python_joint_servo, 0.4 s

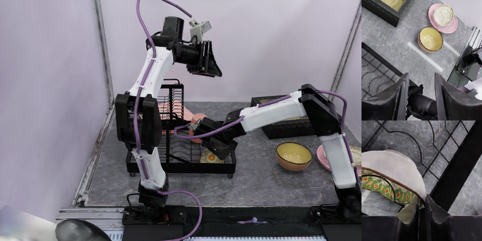R joints 71 118 87 -39 43 14, 236 66 77, 71 4 -70, 54 -66 52, 6. L joints -14 74 93 -48 47 -2, 269 109 389, 39 -86 -34, -77 -51 40, 30. Camera -625 226 790, 83 -1 -55, 0 -100 0
right.servo_j([1.243, 2.059, 1.525, -0.676, 0.746, 0.238])
right.gripper.move(0.006)
left.servo_j([-0.249, 1.298, 1.619, -0.843, 0.814, -0.031])
left.gripper.move(0.030)

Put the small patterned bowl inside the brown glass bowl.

right.servo_j([1.308, 2.025, 1.393, -0.435, 1.026, 0.161])
right.gripper.move(0.000)
